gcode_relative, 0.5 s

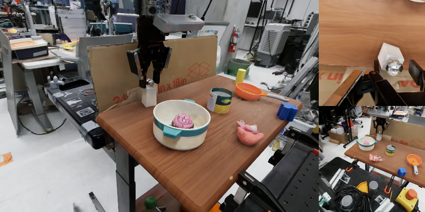R 668 143 72, 0 0 -100, -17 99 0, 50. Camera 268 428 264, 68 -55 -48, -60 -79 6

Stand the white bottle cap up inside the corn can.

G91 G1 X0.7 Y-0.4 Z-0.2 A0.1 B-0.1 C-0.1 S0.0
